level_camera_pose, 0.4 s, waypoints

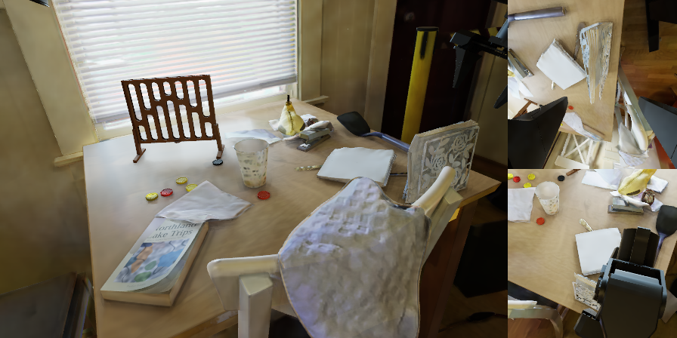R 413 197 613, -37 93 6, 38 21 -90, 85. Camera 440, -4 48 88, 100 8 0
R603549403463593506538521410085

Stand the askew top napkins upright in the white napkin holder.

done
